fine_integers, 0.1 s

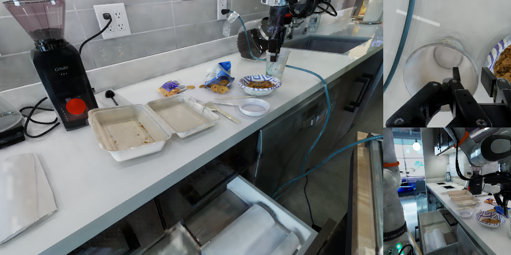R 429 -310 102, 1 -12 -99, -2 99 -12, 30. Camera 239 466 301, 52 -65 -56, -81 -58 -8
42850,-31003,10231,-302,31291,-1948,2988

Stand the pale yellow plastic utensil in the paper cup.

42835,-30838,11442,-302,31292,-1946,2948
